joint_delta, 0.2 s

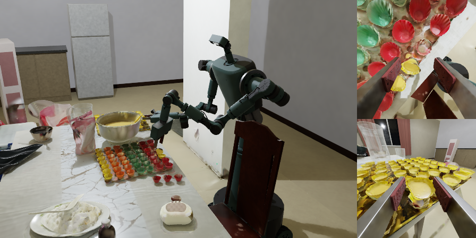R joints 120 -84 47 85 -73 -76 -89, 460 -429 52, 82 -56 -14, -56 -83 1, 39. L joints -148 -121 119 -75 -1 105 11, 512 73 74, 13 -25 -96, -78 -62 6, 47. Camera 976 1677 827, -32 -88 -34, -94 34 0

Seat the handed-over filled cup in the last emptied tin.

R498497498506501495491497 L485496499512489502513501
